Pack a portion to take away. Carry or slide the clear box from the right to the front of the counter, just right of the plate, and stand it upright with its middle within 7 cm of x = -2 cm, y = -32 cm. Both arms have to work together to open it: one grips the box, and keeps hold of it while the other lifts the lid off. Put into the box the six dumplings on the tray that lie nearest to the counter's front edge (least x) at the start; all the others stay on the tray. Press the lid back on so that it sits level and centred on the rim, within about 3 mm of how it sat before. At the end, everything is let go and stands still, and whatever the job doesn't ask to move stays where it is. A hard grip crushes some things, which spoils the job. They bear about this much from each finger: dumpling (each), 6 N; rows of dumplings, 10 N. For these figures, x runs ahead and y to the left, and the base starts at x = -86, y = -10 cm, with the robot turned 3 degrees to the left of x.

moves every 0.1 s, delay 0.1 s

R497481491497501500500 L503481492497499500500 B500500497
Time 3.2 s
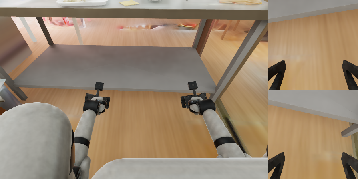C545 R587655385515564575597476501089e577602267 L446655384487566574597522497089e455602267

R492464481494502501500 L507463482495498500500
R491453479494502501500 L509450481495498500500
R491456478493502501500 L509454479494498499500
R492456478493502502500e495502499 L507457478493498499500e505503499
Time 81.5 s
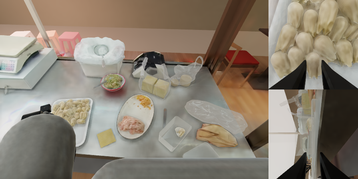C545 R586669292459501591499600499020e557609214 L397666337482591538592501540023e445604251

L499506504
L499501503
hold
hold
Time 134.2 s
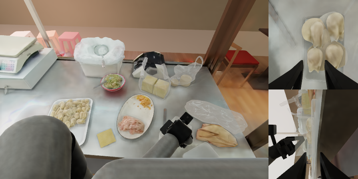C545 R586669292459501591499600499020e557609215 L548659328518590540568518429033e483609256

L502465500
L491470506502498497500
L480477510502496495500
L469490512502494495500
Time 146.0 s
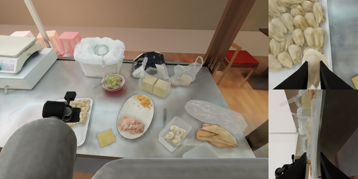C545 R586669292459501591499600499020e557609215 L427650348501587549600500499017e446606247

L536498501502503501500
L535498501502502501500
L536497502503502501500
L535497501503502501500e510504496
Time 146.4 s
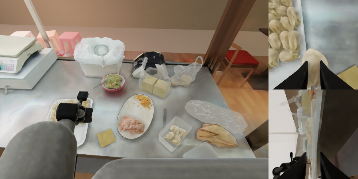C545 R586669292459501591499600499020e557609215 L444649348503585552600500494017e452609245

L536497501502503501500e509503497
L536496501503503500500
L535496501503502501500
L535496500502504501500
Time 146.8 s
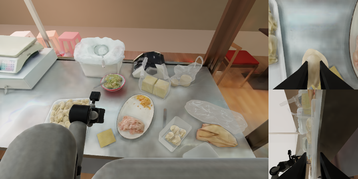C545 R586669292459501591499600499020e557609215 L457649348505584554600500490017e456610243

L535495501502506501500
L533494501501506501500
L534495500501507501500
L534494500501507502500e496497507
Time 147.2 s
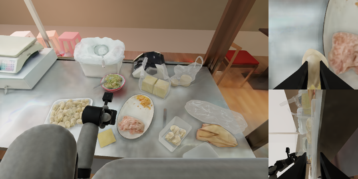C545 R586669292459501591499600499020e557609215 L472649346511584553598499481017e459611243

L533492501501507502500e495497510
L534493501501508501500
L533495499500508501500
L534496498500508502500
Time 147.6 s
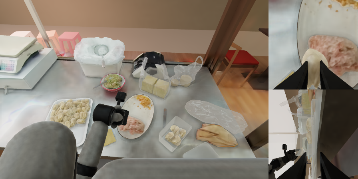C545 R586669292459501591499600499020e557609215 L487647346517584551596499471017e459610246

L533495500501507502500
L533494500501507502500
L533493501500507501500
L534493501501508501500
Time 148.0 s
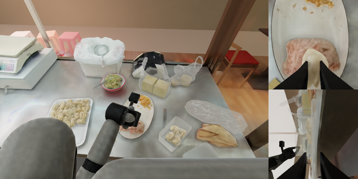C545 R586669292459501591499600499020e557609215 L501647344522585548591499460017e460610249

L534494501501508502500
L535494499501507501500
L534493500501507501500
L534494499501507502500
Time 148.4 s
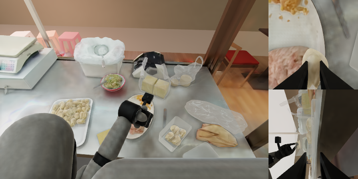C545 R586669292459501591499600499020e557609215 L517646342528586543585498448017e464609255

L534495498500506503500
L535494498500506503500
L536494498500506502500
L535494498500506502500e525497511
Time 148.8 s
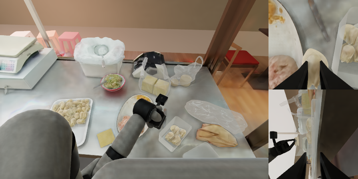C545 R586669292459501591499600499020e557609215 L531646339530588538580499440017e471608260

L535494496500506503500e526497510
L538494494499506501500
L536495495499506501500
L521494500500503502500
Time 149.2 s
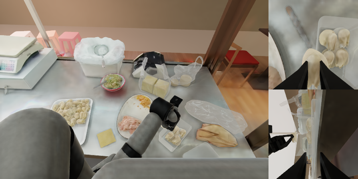C545 R586669292459501591499600499020e557609215 L543646336530589533575499434017e478607263

L518494501501503502500
L518495500501503502500
L520495498501504501500
L515494501502502501500
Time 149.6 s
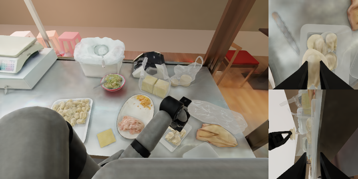C545 R586669292459501591499600499020e557609215 L551646334531591529572498431017e483606266

L512497501502502502500
L510499501
L508500502
L507499503502501501500
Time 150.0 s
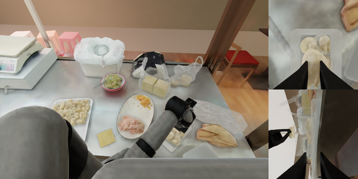C545 R586669292459501591499600499020e557609215 L555647333530591528570499429017e486605268

L509499502
L510499502
L508498503502501500500
L505496504
